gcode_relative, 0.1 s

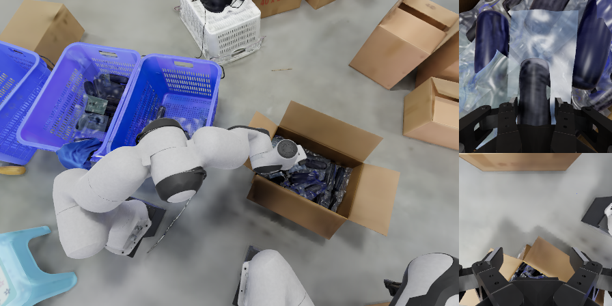R 154 -600 487, 0 -2 -100, -47 88 -2, 85. L 467 -251 141, 13 -15 -98, -74 -67 0, 41. Camera 115 -107 1134, 31 12 -94, 36 -93 0

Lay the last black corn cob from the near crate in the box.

T2 G91 G1 X0.1 Y0.2 Z-5.0 A-0.1 B0.0 C0.0 S0.8
